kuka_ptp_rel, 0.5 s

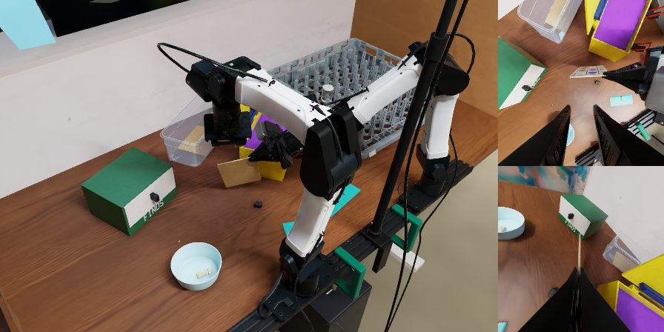R joints 55 99 56 16 2 -21, 302 145 162, 56 69 -46, 83 -45 33, 3. L joints 4 81 85 -77 16 36, 295 229 251, 31 -23 -92, -57 -82 1, 30. Camera -356 698 881, 58 -48 -66, -63 -77 0

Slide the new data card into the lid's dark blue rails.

R: PTP_REL {A1 -9.39, A2 1.10, A3 14.73, A4 -23.18, A5 -8.81, A6 33.91}
R: GRIP(0.0)
L: PTP_REL {A1 2.82, A2 -0.46, A3 -2.75, A4 4.71, A5 10.11, A6 15.81}
L: GRIP(29.8)
